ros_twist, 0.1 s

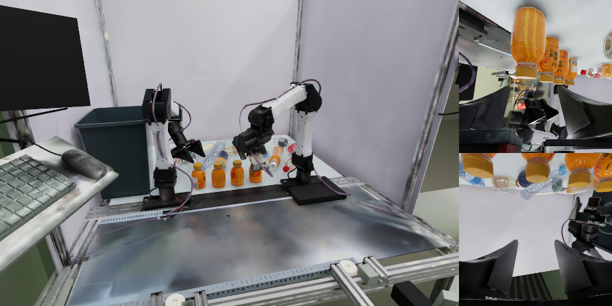R 58 -28 224, 79 19 -59, -26 96 -4, 65. L 136 164 139, -39 -39 -83, 77 -63 -6, 86. Camera -994 251 608, 91 -19 -37, -22 -98 -2

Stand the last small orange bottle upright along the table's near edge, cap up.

right_twist: {linear: {x: 0.000, y: 0.000, z: 0.000}, angular: {x: 0.00, y: 0.00, z: 0.00}}
right_gripper: {position: 0.066}
left_twist: {linear: {x: 0.002, y: 0.001, z: 0.038}, angular: {x: 0.00, y: 0.00, z: 0.00}}
left_gripper: {position: 0.087}
